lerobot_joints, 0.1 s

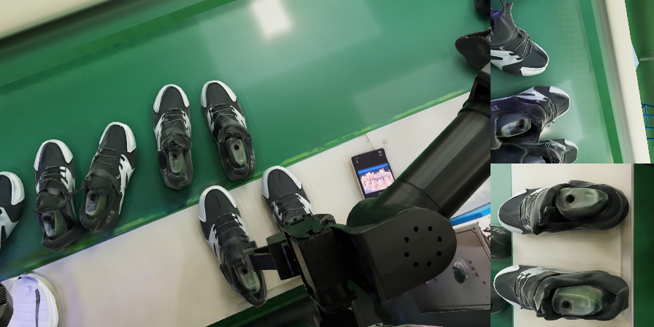R joints -90 -42 104 -153 35 22 93, 250 -59 187, 30 0 -95, 0 100 0, 94. L joints 26 27 46 -132 14 52 -52, 373 440 165, 78 -30 -56, -36 -93 0, 94. Camera 207 25 943, 23 -9 -97, -38 -92 0
{"right_j1.pos": -89.5, "right_j2.pos": -41.9, "right_j3.pos": 104.0, "right_j4.pos": -152.9, "right_j5.pos": 34.9, "right_j6.pos": 22.0, "right_j7.pos": 93.2, "right_grip.pos": 100, "left_j1.pos": 26.3, "left_j2.pos": 26.6, "left_j3.pos": 45.6, "left_j4.pos": -132.1, "left_j5.pos": 14.5, "left_j6.pos": 51.6, "left_j7.pos": -52.4, "left_grip.pos": 100}

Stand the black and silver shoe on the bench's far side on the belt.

{"right_j1.pos": -89.5, "right_j2.pos": -40.4, "right_j3.pos": 104.8, "right_j4.pos": -152.2, "right_j5.pos": 35.4, "right_j6.pos": 23.0, "right_j7.pos": 93.2, "right_grip.pos": 100, "left_j1.pos": 26.3, "left_j2.pos": 26.6, "left_j3.pos": 45.6, "left_j4.pos": -132.1, "left_j5.pos": 14.5, "left_j6.pos": 51.6, "left_j7.pos": -52.4, "left_grip.pos": 100}
